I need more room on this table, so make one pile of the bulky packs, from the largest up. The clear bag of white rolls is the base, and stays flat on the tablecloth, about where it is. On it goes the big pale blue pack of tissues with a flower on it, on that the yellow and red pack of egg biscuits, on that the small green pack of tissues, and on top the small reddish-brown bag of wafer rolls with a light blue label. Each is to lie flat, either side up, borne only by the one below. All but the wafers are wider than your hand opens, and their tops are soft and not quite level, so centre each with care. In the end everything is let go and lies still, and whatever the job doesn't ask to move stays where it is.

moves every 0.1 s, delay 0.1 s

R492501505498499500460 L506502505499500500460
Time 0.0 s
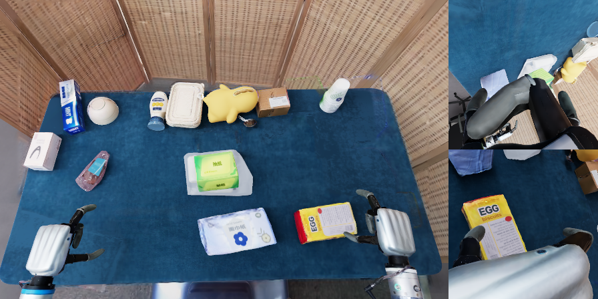C567 R592667270453574547526461588105e618597193 L419663259567562540480463591101e378597188

R484502509496497501460 L513503510498500500460
R471502517493495502463 L524504517497501499467
R464503522491494501481 L530506522496501499485
R456503525490492502494 L536507526495501499494
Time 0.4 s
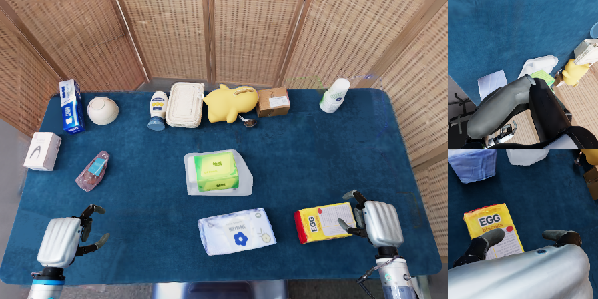C567 R583668275450578539522468592048e618596198 L425665264566565538480466592048e378599192

R455504526489492502500 L538507527494501498500
R454504527489492502500 L539507528494501498500
R454504526489493502500 L539507528494501499500
R454504526489493502500 L540507527494502498500
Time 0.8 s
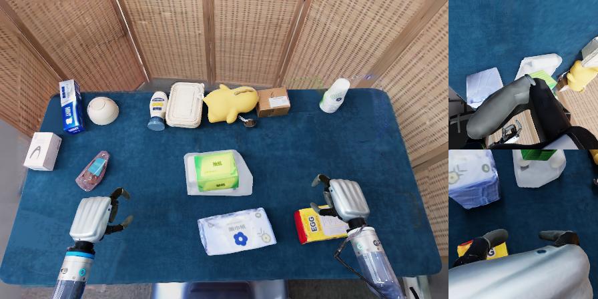C567 R565670285445581521512483598043e614591213 L439668276566568532481474595044e381606203

R453504526489492502500 L539506527494502498500
R454504527489492502500 L538507527494501499500
R454503526489492502500 L539507527495501499500
R454504526489492502500 L538508527495501499500
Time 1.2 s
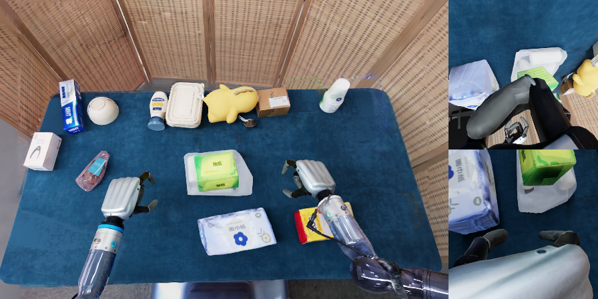C567 R546672295442582501501499600042e604586229 L454671287567570525483482597044e389611217

R453504526489492502500 L538507528494501499500
R454504524489493502500 L536507526494501499500
R455504521489493502500 L535506525495501499500
R466505515491494501500 L526506519496500500500
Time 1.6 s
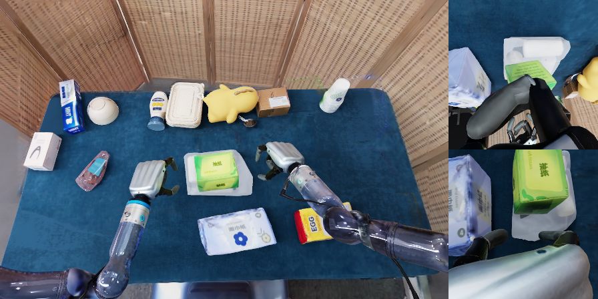C567 R528673306441579483491514599042e591581242 L467674298567572518484490598044e399614231

R475503510494495501500 L520504513497500500500
R488503504497498501500 L511502507
R496502500 L505500502
R500502499
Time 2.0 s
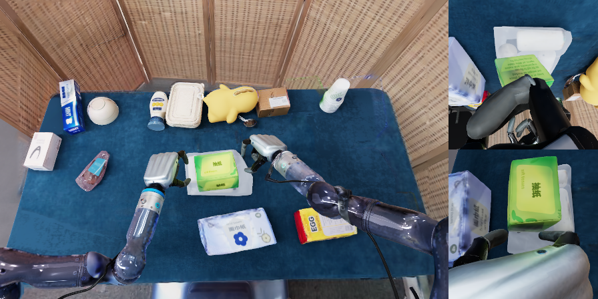C567 R519674310442577475485520597042e582580247 L474676303567572516484493598044e406614236

hold
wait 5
R499507500 L501507501
R498515500 L502515501
R497524499 L503525499
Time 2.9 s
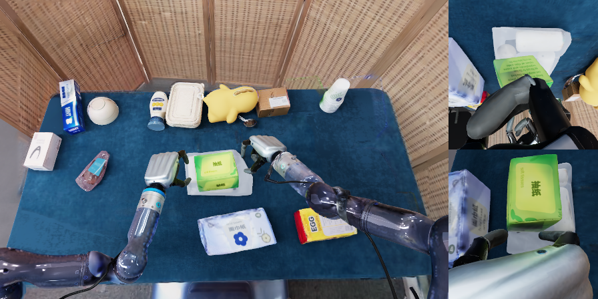C567 R519676310441577475485521597043e582582247 L474677304567572516484493598044e407615236

R497528500 L503530499
R495524498 L504526499
R493518498 L507519499
R490509499 L509511500
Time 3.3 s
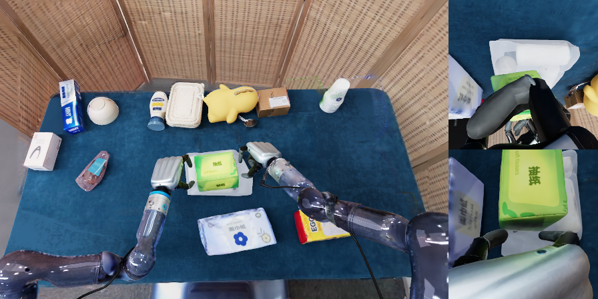C567 R517686310441577475485521597043e581591248 L476687304567572516484493598044e410621235

R490504499 L511505500
R490500499 L511501500
R490500498 L511500500
R490498497 L509498499
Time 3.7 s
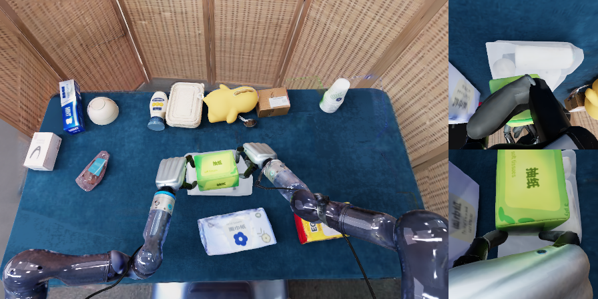C567 R515688310442578476487520597043e578593249 L478689305566573517483492598044e413623236

R490497495 L508496497
R486495492 L504494494500503498500
R483493490 L500491493500504498500
R473491484499499501500 L490490489500504498500
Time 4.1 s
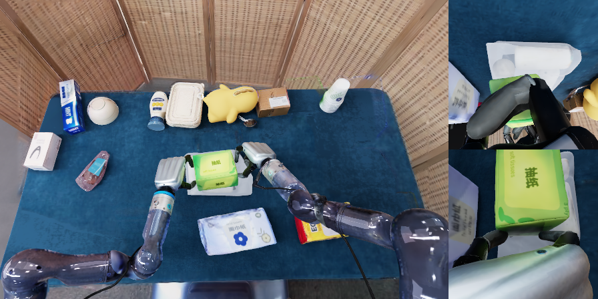C567 R514687310442578477488520597043e576591250 L476689304566573517482493598044e411622235

R466491480499500501500 L483490485500504498500
R455491475499501501500 L471491480500505498500
R448492471498501501500 L464490476500506499500
R444492469498501501500 L461491475500506500500
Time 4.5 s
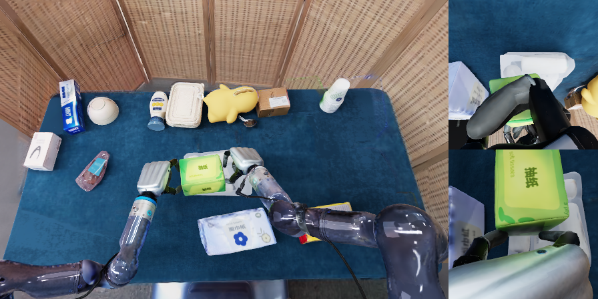C567 R502683303441578479491520598042e567588252 L464685299567573515485493599044e400616229

R445492470499502501500 L462491476500506499500
R455493474 L471493479500505499500
R465494479 L482495483499504499500
R480496488 L497496490499504499500
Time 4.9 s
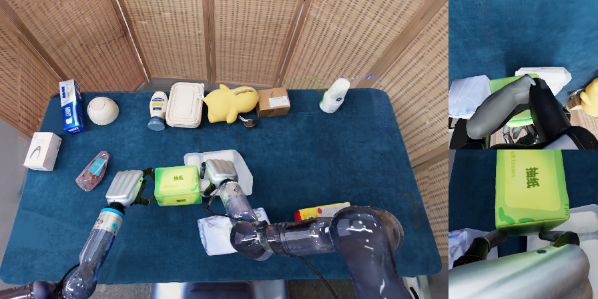C567 R485681294441578480494520598042e553587254 L448683291567573513489492599044e388607219

R487498493 L505498494500503499500
R492499496 L510498496500503498500
R492498496 L509498496499502498500
R492498495 L509498496
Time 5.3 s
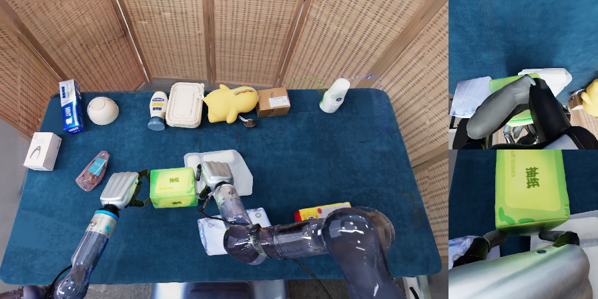C567 R483681293441578480494521598042e550587253 L445682290567573513490492599044e386605217

R492498495 L509498496
R492498495 L509498497500503498500
R492498495 L509498497500503498500
R492498495 L509499497
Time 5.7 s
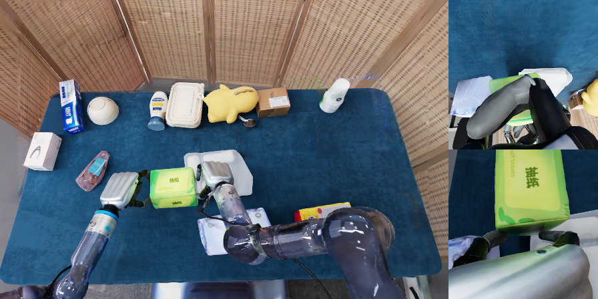C567 R483681293441578480495520598042e550587253 L446682290567573512490493599044e386605217

R492498495 L509499497
R492498495 L509499497
R492498495 L509499497
R492498495 L509498497
R483498490499499501500 L500499493
R474498485499500501500 L491499489500503499500
R459498477500501502500 L476501482500505500500
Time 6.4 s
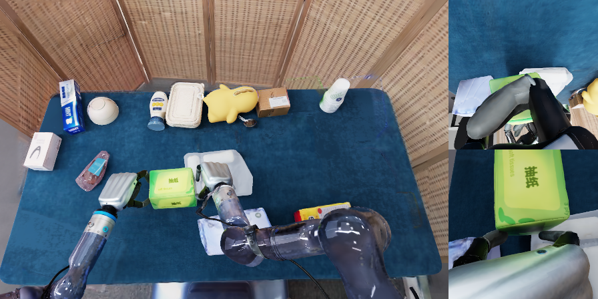C567 R481681292441579481496521598042e547588253 L444682289568572512491492599044e385604215

R450499472500501502500 L467501477499506499500
R443499468499501502500 L460503474499506501500
R442499467499501502500 L459502474500506501500
R446509469499501502500 L464512475500506501500
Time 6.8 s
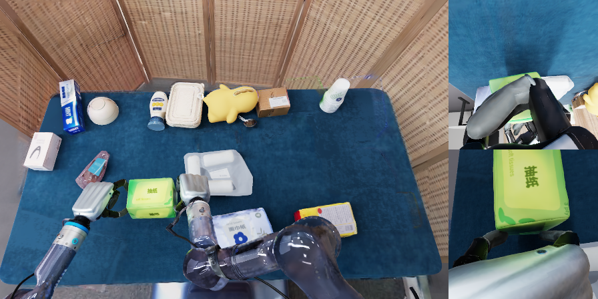C567 R465682282441579484501520598042e531592249 L427682281569571510494492600044e380597205

R451518472499501502500 L469522477499506501500
R467524480 L485528485499505500500
R480526488 L498530491500504500500
R490522494 L507524496501503499500
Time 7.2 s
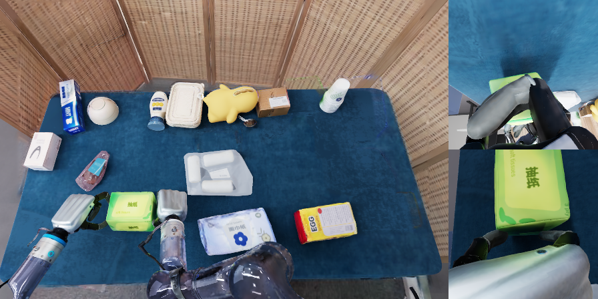C567 R451690274440578485504521598042e517601240 L414691274568573506499494600044e379599201

R492517496 L509519497
R493512498 L510513499
R494510498e493502494 L511510498500502498500
R498504498e495496498 L507505499500502498500
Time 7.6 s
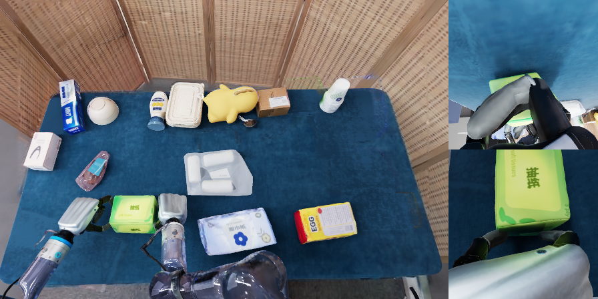C567 R450698273439578486503521598042e516607237 L413699274567574506499493600044e381606201

R502500497 L503501498500502498500
R507498497 L498499498
R511497499 L492498499
R514496502 L488497500
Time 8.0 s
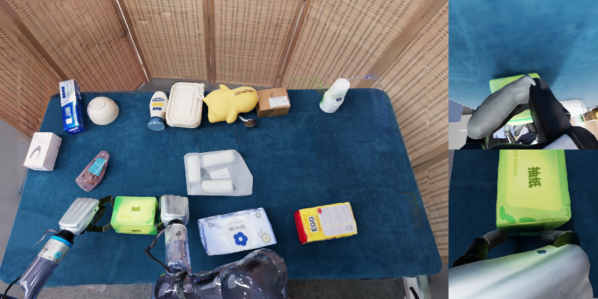C567 R452698272438577484501522598042e516606238 L413700274569572505501493600044e381607202

R514495503 L486496499
R508497502 L491498499
R503498502e498494500 L496500499
Re497495499
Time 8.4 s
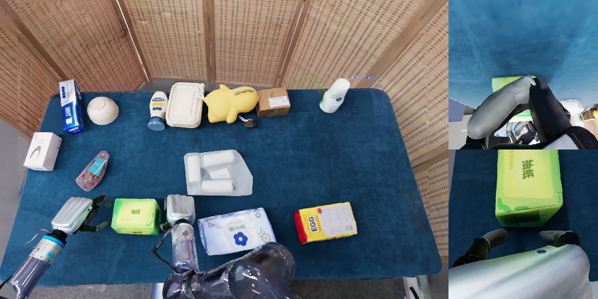C567 R456697272438577484502521598042e518604240 L409699274569572505501493600044e381607202

hold
hold
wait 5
R504496502498500500500 L499494500496499500500
R508491505495499501500 L498488500492498501500
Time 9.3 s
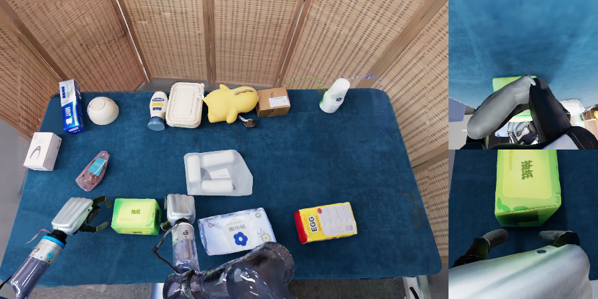C567 R456697272439577484501522598042e519602241 L409698273569572504501494600044e381605203

R513486509493499501500 L496481500489497502500
R516484510492499501500 L496478500487496502500
R520482510491499501500 L499476501484495503500
R524480510491498501500 L503475500482494503500
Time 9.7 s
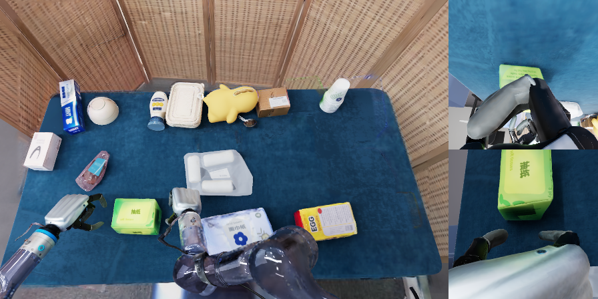C567 R462691276439575474498531595042e527594247 L408691273568573495496511599044e380590206

R526480509491498502500 L508476500483495503500
R528481508492498502500 L511479499484495504500
R529484506494498502500 L515483499486495503500
R527486504495498502500 L518486498488495501500
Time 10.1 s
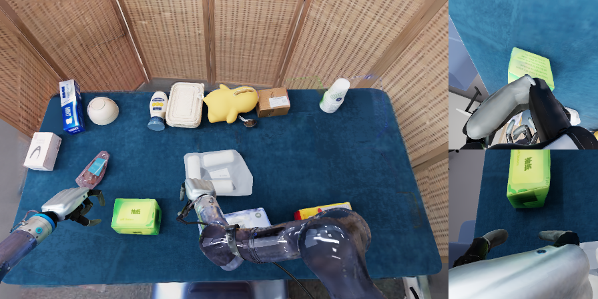C567 R472683279439571464494542591042e542583252 L411682273564574482488533594044e385571213

R528489502496498501500 L520490497489496502500
R529489502497498501500 L523491497490496503500
R533490501499498502500 L527492497491496503500
R535491501500498502500 L529494496491496503500
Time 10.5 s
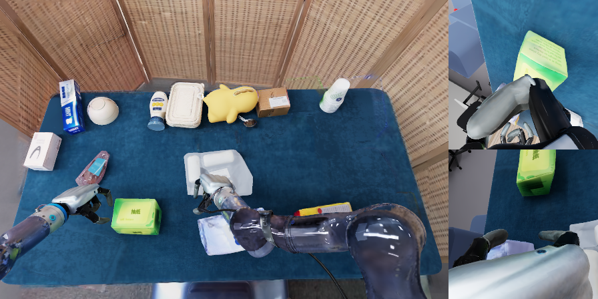C567 R484678280440568458490546588042e555577252 L420678273563573475482546587044e398560225

R539492500502497501500 L536496496493496503500
R541492499503497502500 L542499493494496502500
R546494497506497502500 L548501490496496503500
R550495496509496502500 L551502490498496503500
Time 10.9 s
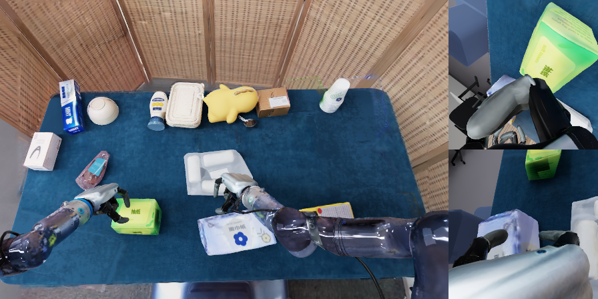C567 R500675279440568457485543589042e573575248 L435676272562573472475552582044e418553236

R550497495511496502500 L552504488501498503500
R547498496512497501500 L549505487503498503500
R542500495513497501500 L544504485504498502500
R540500496514497501500 L542504485505499502500
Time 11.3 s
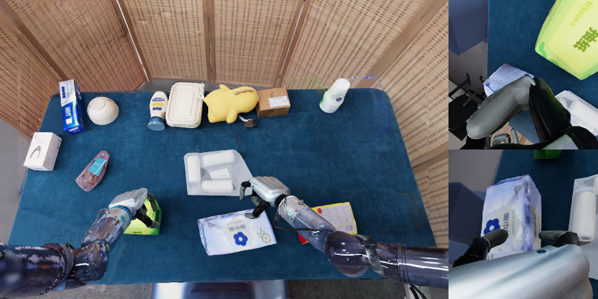C567 R520674277441572464479529593042e597580236 L456677269561576478469549582044e444553241

R537501496513497501500 L537504485506499502500
R534501496513497500500 L535503484507500501500
R527502497511498500500 L527502485506500501500
R523503497510498501500 L523502487505500501500
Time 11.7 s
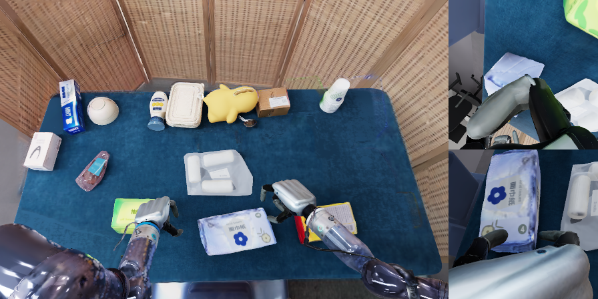C567 R535675275441577475475511596042e612590218 L471677264561578487467540585044e464557240

R518502498508498501500 L517502490505500501500
R517502498507499499500 L515502490504500501500
R508500500504500500500 L507501493
R503500500 L502501496
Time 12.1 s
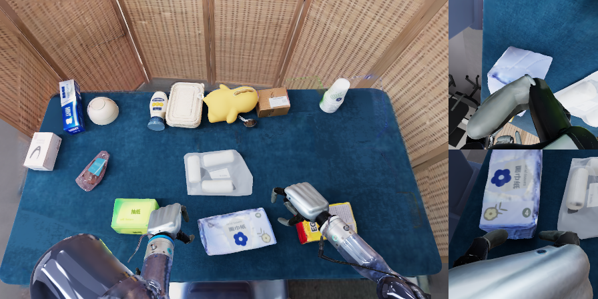C567 R542675274441579482473501596042e617598203 L478678261560580492466534588044e475561236

hold
L500501498
L500501498
L500501498
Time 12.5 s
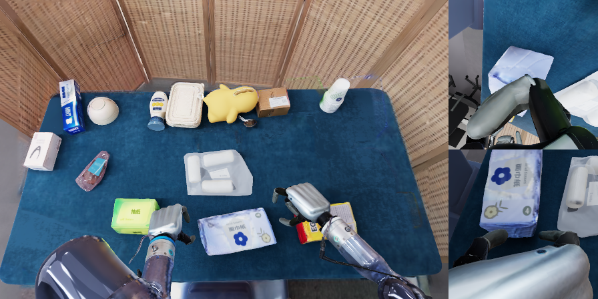C567 R542675274441579483473501596042e617599201 L478678261560580493466534588044e476562236

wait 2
R499510500 L500511499
R499520500 L501520500
R499530499500499499500 L501530499
R498535499 L502535499
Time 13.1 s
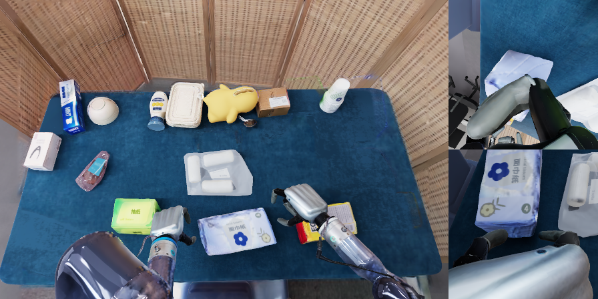C567 R542681274441579483473500596042e616605200 L479683261560580493466534588044e477567238

R497532500 L501533498
R498527500 L501529499
R498518500 L501520501
R499513499 L500513501
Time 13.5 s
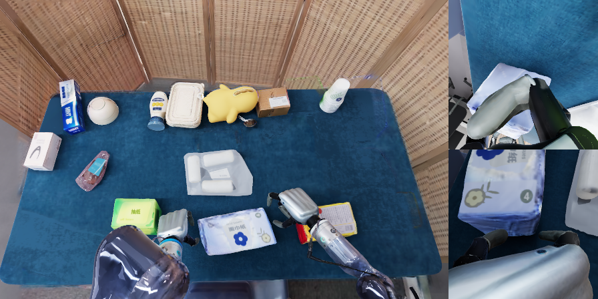C567 R541693274441579483472500596042e612619195 L480695260560580492466534588044e479580240

R497508499e493512494 L502508502
R497508499 L503507502
R496505499 L503505502
R497503499 L503504500
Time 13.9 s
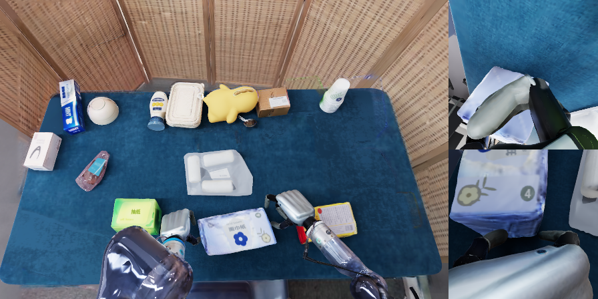C567 R540696274441579483472500596042e609623192 L481698261560580492466534588044e480584241

R497502499 L503502500
R496501500 L503501500
R497501499 L503501500
R497500499 L503501500
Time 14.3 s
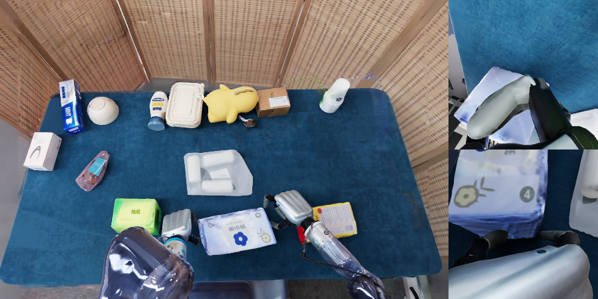C567 R539697274441579483473500596042e609623194 L481699261559580493465534588044e480584240

R496500498 L504500501
R495500498 L506500501
R494500498 L507500501
R492500497 L508500501
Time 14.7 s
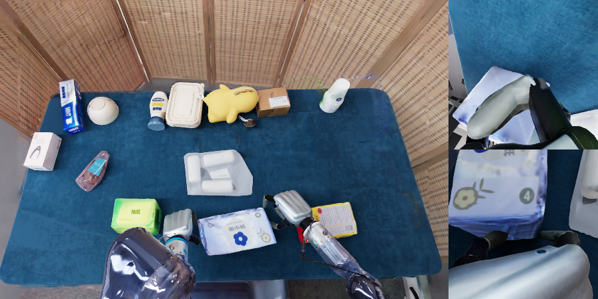C567 R538697274442580484473500596042e609623195 L482700261559580492465534587043e480584240

R491500497 L509499502
R490500496 L510499502
R490499495 L510498501
R491498494499498502500 L510497501
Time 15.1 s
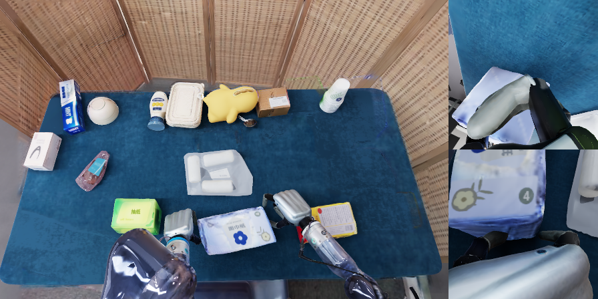C567 R538697275442580485474499597042e610622197 L482700261558581493464534587043e481584240

R490493495499498502500 L509493502
R490489496499498502500 L509488503
R487479505499498502500 L506478513
R486472512 L504470521
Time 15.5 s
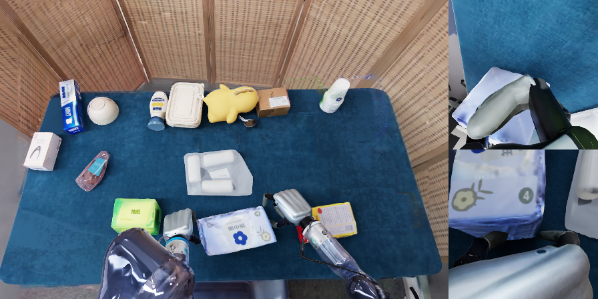C567 R538694275443581485474499597042e611619200 L482697261558581492464534587043e479580240

R482468521499499503500 L500466532502501497500
R481469525498500502500 L498467537501501497500
R482476520e494474537 L500474532501501497500
R484483513 L503480525502501497500
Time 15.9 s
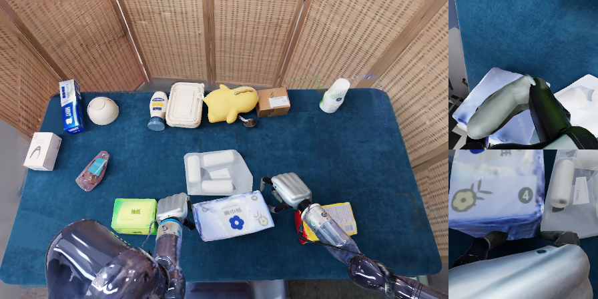C567 R534683286442580486476499597042e611608214 L479686272558581491465535587043e471568242

R487493501498498502500 L506489513
R490497497499498502500 L508494508
R491499494499498502500 L509497505
R490499494498498502500 L509497504
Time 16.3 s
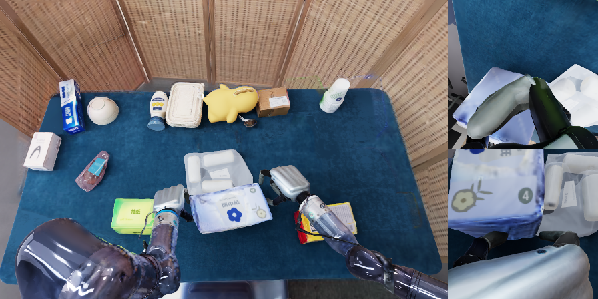C567 R533680289442581487476499597042e610604219 L477683276558581491465534587043e468564242

R489499494498497502500 L508497504
R489498494499497502500 L508497504
R490498494499497502500 L508496504
R490498494499498502500 L508496504
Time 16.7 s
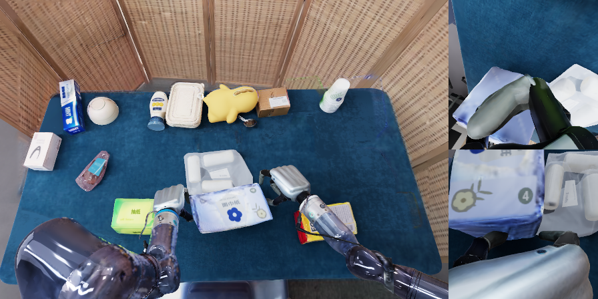C567 R533680289442581486476500597042e610604219 L477683276558581491465534587043e468564242

R490498494499498502500 L508497504
R489498494499498502500 L508497503
R489498494499498502500 L508497503
R490499494499497502500 L508497503
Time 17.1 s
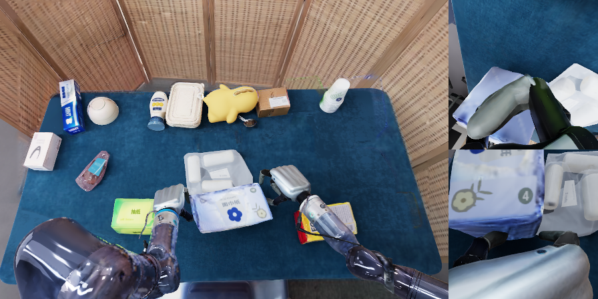C567 R534680289442581486476499597042e610604219 L477683276558581492465534587043e468564242

R489499494499497502500 L508497503
R489499494498498502500 L508497503
R490498494498498502500 L508497503
R490498494499497502500 L508497503
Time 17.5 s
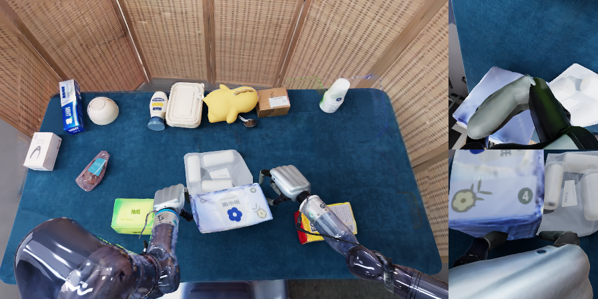C567 R534680289442580486476500597042e610604219 L477683276558581492465534587043e468564242

R489498494499497502500 L508497503
R489498494499498502500 L508497503
R490498494499498502500 L508497503
R490498494499498502500 L508497503
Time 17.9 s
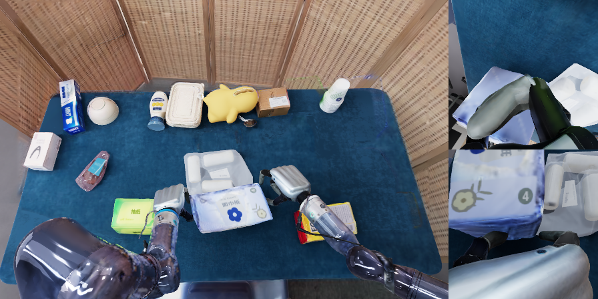C567 R534680289442580486476500597042e610604219 L477683276558581492465534587043e468564242

R487498502499498502500 L506497512
R484498511 L503497521
R479498523499500502500 L498496537501503498500
R476497531 L495495547501504498500
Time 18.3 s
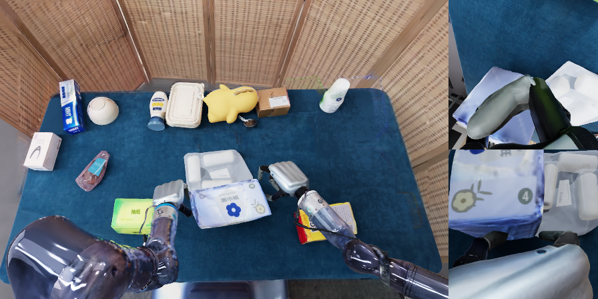C567 R532680294442581487477499597042e607604223 L476683281558581490466535588043e465564243

R474497535499500502500 L493494552501503498500
R473497536499501502500 L492495552501503498500
R474497530498500503500 L493496545501503498500
R475498525498499503500 L495496538501503498500
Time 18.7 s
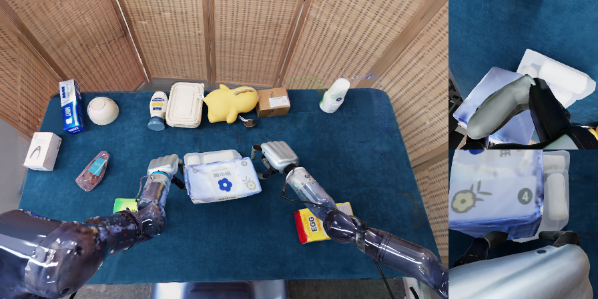C567 R527679311442581490482499598042e598604234 L470682300557581488470534589043e457566247

R478500518 L498498530
R479500514499499502500 L499500524
R482506507 L502507514
R483510502499498502500 L504512509499501498500
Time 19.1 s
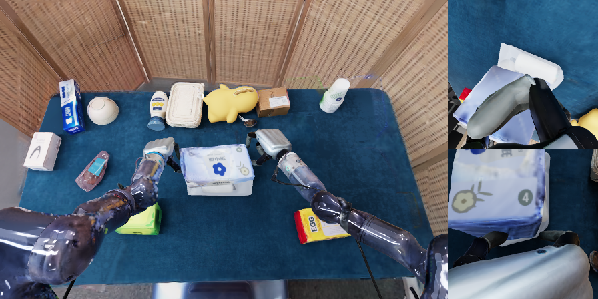C567 R524680320441581491484499599042e591605240 L467682312557581488472533590043e454569249

R485511497498497502500 L506513503
R486509495498497503500 L507510500
R492504495499498503500 L504505499
R497501495 L500500499
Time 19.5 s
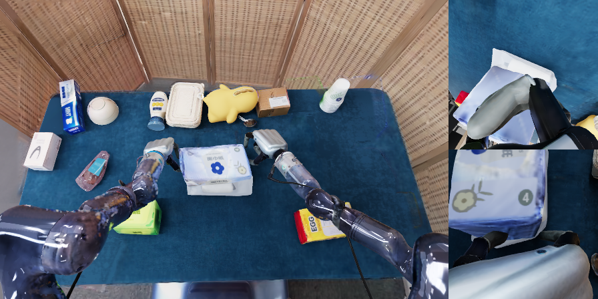C567 R523684322441580491484499599042e589609240 L466687314557581487473534590043e453574250

R502498496 L494497500
R507498498e506498496 L488497500
R512496500 L485496500
R517496502 L484495499
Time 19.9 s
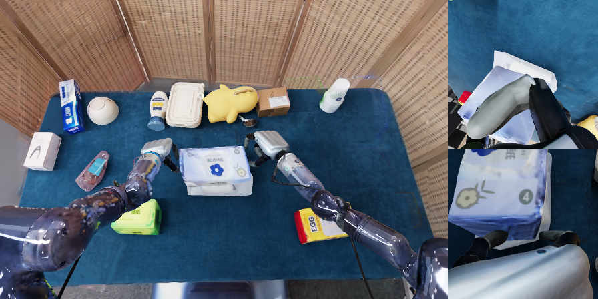C567 R524684320439578489482500598042e591610238 L464687313559580486474534590043e448573251

R511497502 L490496500
R504499502 L496498501
hold
hold
